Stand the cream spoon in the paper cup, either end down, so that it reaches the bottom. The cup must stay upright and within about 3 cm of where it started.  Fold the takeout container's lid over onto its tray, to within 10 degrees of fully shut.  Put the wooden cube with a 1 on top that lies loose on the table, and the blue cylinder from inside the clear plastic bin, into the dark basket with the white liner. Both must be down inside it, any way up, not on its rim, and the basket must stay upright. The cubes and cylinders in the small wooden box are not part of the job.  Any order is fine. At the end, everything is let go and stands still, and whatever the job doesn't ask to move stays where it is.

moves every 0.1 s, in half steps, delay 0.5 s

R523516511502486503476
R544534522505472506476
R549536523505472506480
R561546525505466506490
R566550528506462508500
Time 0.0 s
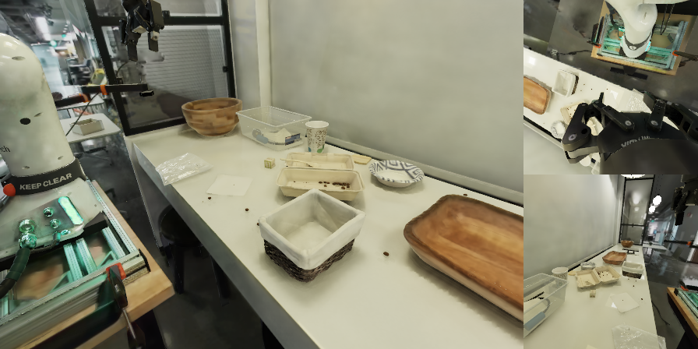C527 R427501422501593463417521552089e356424353

R556540526505466506500
R559544526506464508500
R565546531506458508500
R556538526505464506500
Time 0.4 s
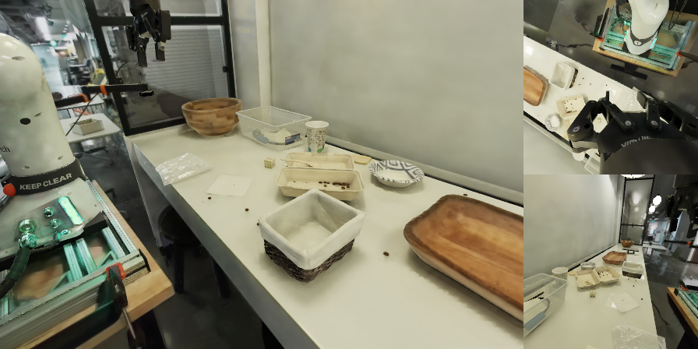C527 R432505425503594466412519544065e358423355

R560542528505462506500
R565546531506460508500
R556538528505464506500
R561542529506462508500
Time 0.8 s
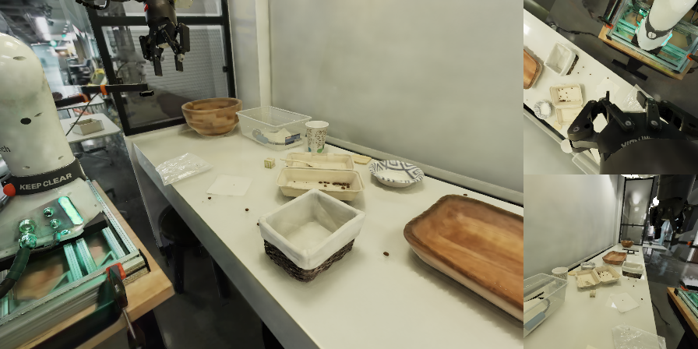C527 R440511429505595469405514528065e364420358

R567544533506460508500
R560534530505464506500
R565538531505464506500
R572540537505460506500
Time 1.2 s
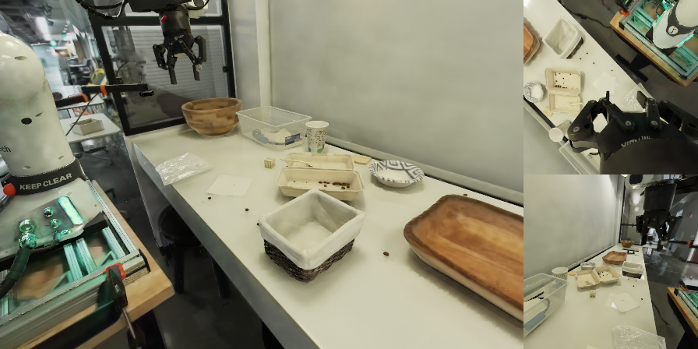C527 R449518433507596474401510511065e370419363

R562534534505464506500
R568538535505462506500
R573542538505460506500
R565534534505466506500
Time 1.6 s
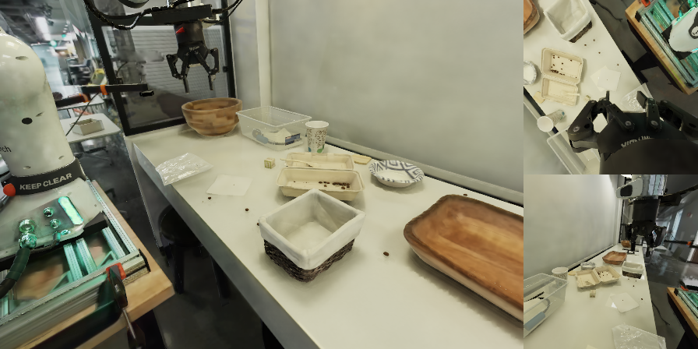C527 R456525436508597478400507494065e376417367

R567540537505464506500
R572544541506460508500
R560536538506466508500
R564542540507464510500
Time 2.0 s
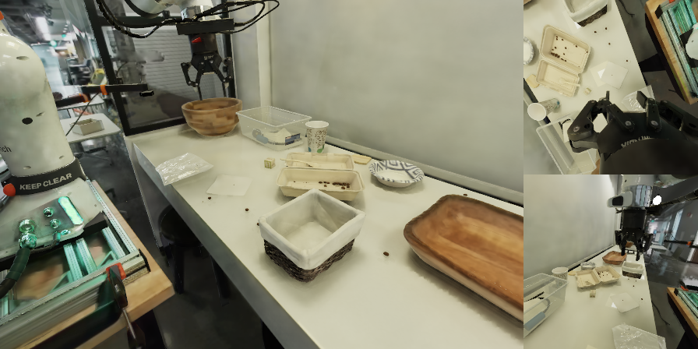C527 R464531440508598483403504476065e383417373

R569544543508460511500
R561538539509466508500
R567544540509466508500
R571550542509464508500
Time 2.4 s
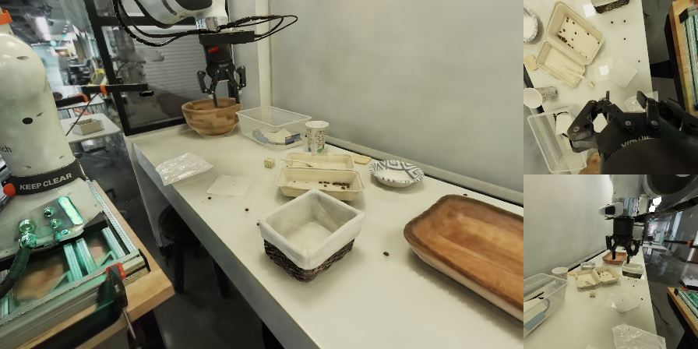C527 R473537444509599486409502458065e390418380

R566544538508466507500
R572552537508466507500
R573558535508466507500
R573560535508468507500
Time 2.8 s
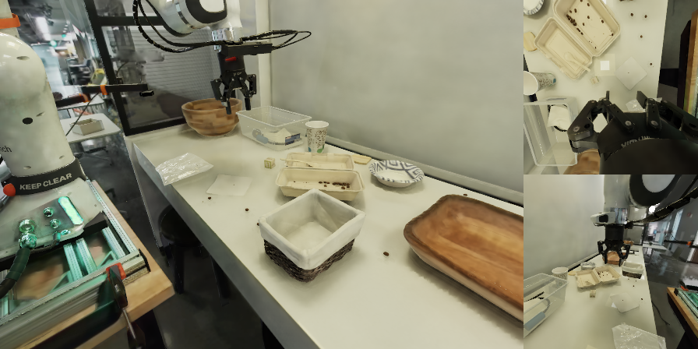C527 R481544448507599491418500443065e398420387

R557546527506476505500
R547542527505482504500
R540536528505484504500
R535532527505486504500
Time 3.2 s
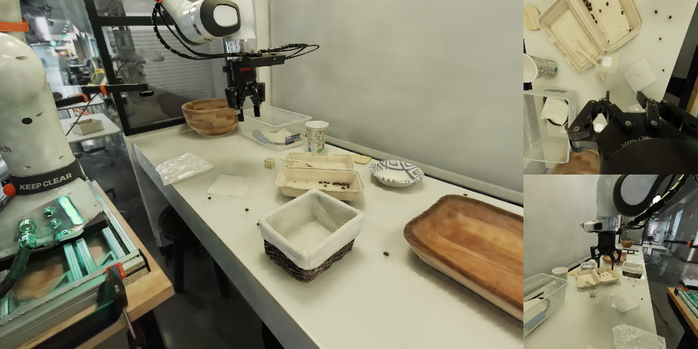C527 R489551453504600495429500429065e406423394

R532530523505488504500
R530526520505490504500
R526522518507492502500
R523518518507492502500
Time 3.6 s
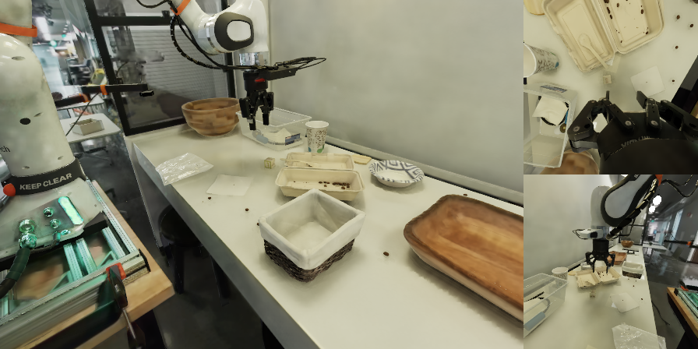C527 R496559455502600497438499422065e413428401

R522516516507494502500
R522514516507494502500
R522514516506494501500
R519510516506496501500
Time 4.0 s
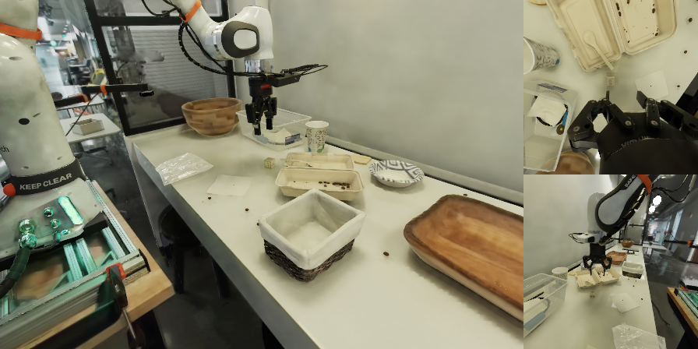C527 R499563457501600497443498418065e417431404

R515506514
R511502512
R510498510
R510496510
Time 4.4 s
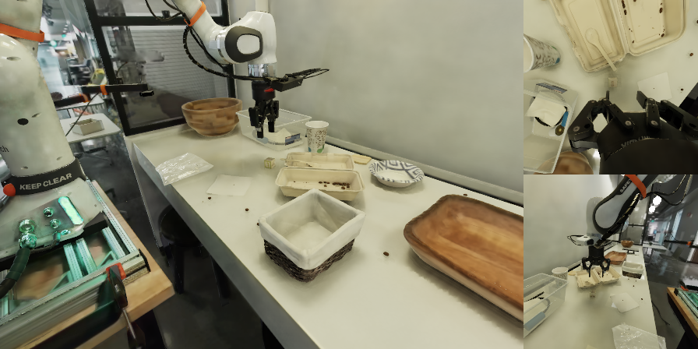C527 R501566458501600498445499416065e419433405

R509498508
R506500505
hold
hold
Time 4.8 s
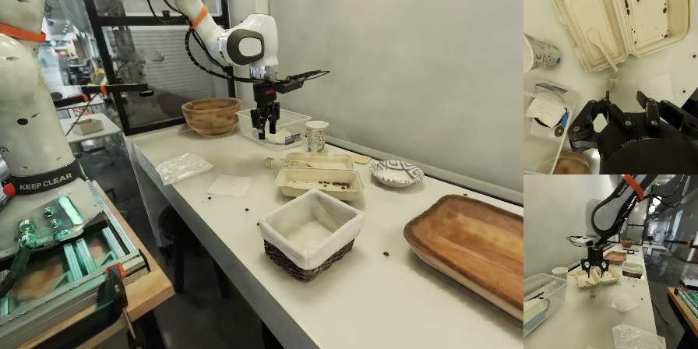C527 R501567459501600498446499416065e420434406

hold
hold
hold
hold
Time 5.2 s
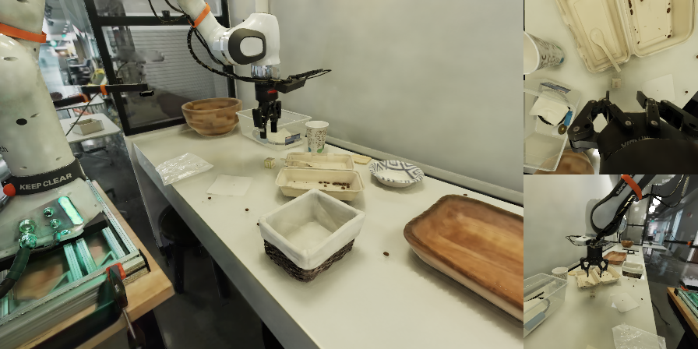C527 R503567460500600500446501416065e421434405

R500528503
R501558504
R499568506
R500586507
R503584508498502501500
R504578509
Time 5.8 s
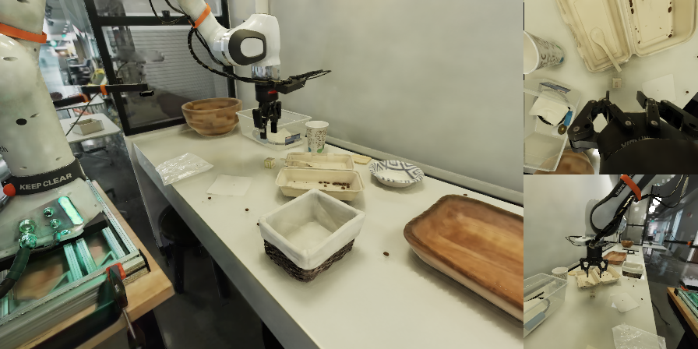C527 R503567460500600500446501416065e422435406

R506554508
R508544507
R506534505
R505532504
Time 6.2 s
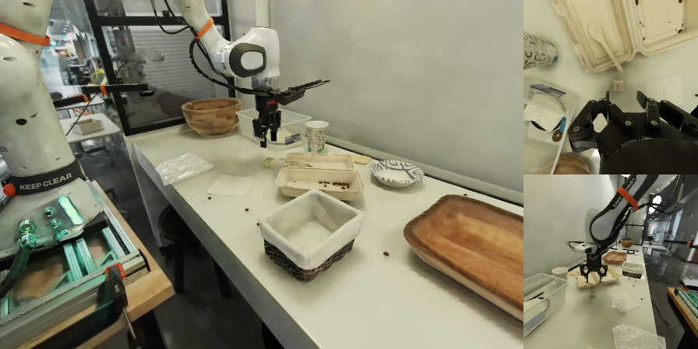C527 R502577461500600500446500416065e425439409

R502530503
R502526503
R502524503
R502520503
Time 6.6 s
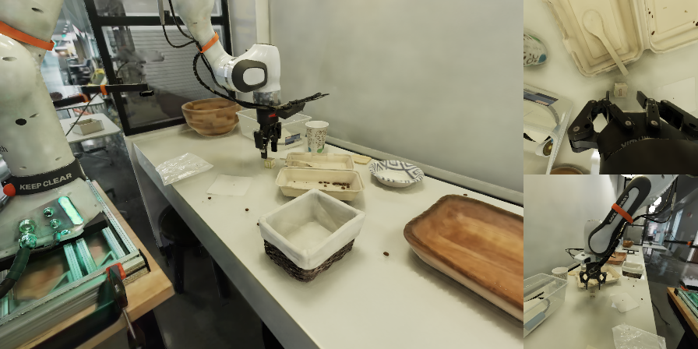C527 R502586461500600500446500416065e429444412

R502520503
R500520503
R500514503
R500508503
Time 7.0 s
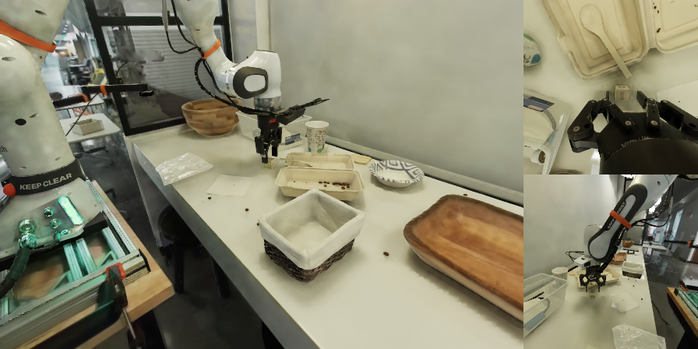C527 R503590462500600500446500416065e431446413

R501504502
hold
hold
hold
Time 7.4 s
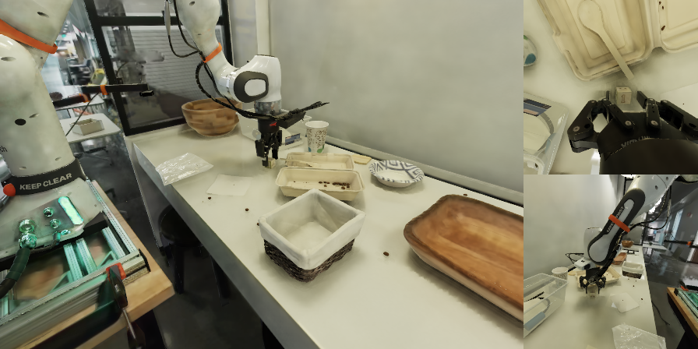C527 R503593462500600500446500416065e432448414

hold
R498500501500502500460
R498500501500502500460
R500500500500502500460
R500500500500502500460
R500500500500502500460
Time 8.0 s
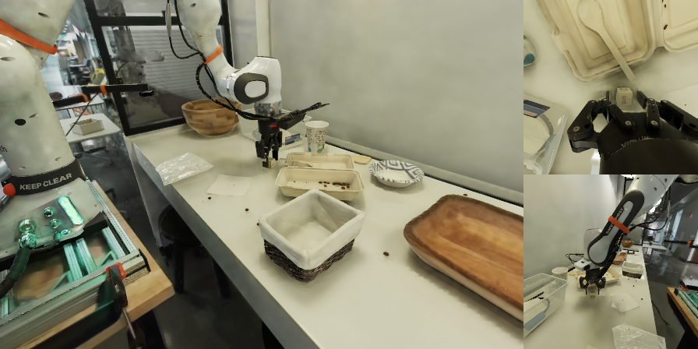C527 R503594462500600500446500416065e432449414

R500500500500500500467
R500500500500500500470
R500500500500500500470
R500500500500500500470
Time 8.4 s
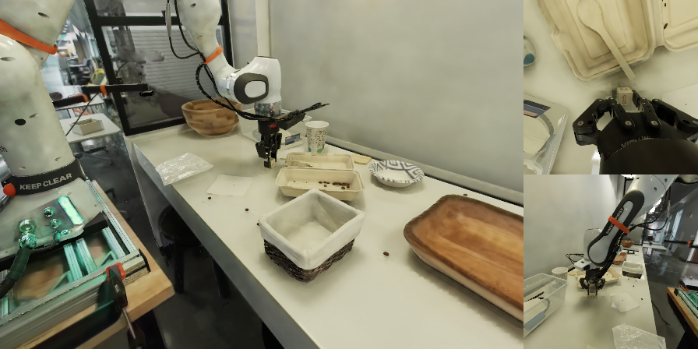C527 R503594462500600500446500416038e432449414

hold
hold
hold
hold
